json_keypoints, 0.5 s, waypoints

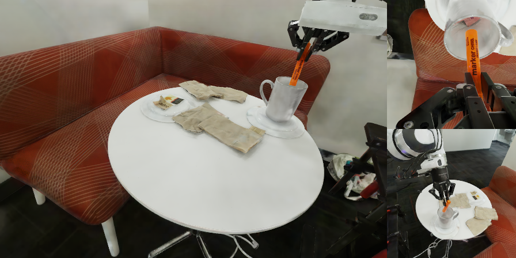R 461 -132 216, 7 -48 -88, 99 17 -1, 16. Camera 461 480 341, 36 -71 -60, -86 -51 8
{"arm": {"points": [452.0, -75.1, 321.1, 442.9, -135.5, 216.2, 478.7, -129.4, 215.9]}}

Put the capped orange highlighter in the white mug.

{"arm": {"points": [449.8, -74.2, 245.9, 449.2, -131.0, 139.7, 469.3, -127.5, 139.6]}}
